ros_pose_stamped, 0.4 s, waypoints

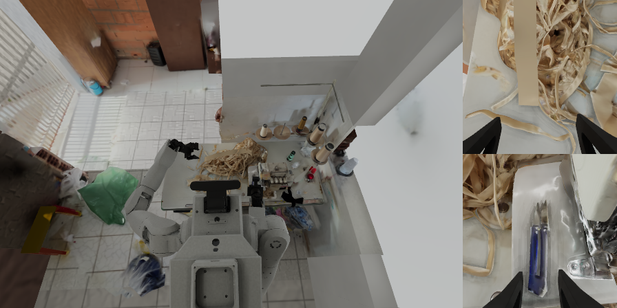R 364 -224 124, 70 -5 -72, -7 -100 1, 31. L 608 165 168, 3 -66 -75, -100 1 -5, 67. Camera -99 -43 1526, 45 -2 -89, -5 -100 0
right_pose: {position: {x: 0.3641, y: -0.2242, z: 0.1243}, orientation: {x: 0.926, y: -0.030, z: 0.377, w: 0.016}}
right_gripper: {position: 0.0314}
left_pose: {position: {x: 0.6081, y: 0.1648, z: 0.1683}, orientation: {x: 0.652, y: -0.670, z: 0.266, w: 0.234}}
left_gripper: {position: 0.0666}

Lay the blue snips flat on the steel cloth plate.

right_pose: {position: {x: 0.3260, y: -0.2172, z: 0.1665}, orientation: {x: 0.924, y: -0.026, z: 0.381, w: 0.016}}
right_gripper: {position: 0.0332}
left_pose: {position: {x: 0.6083, y: 0.1649, z: 0.1682}, orientation: {x: 0.652, y: -0.670, z: 0.267, w: 0.234}}
left_gripper: {position: 0.0685}
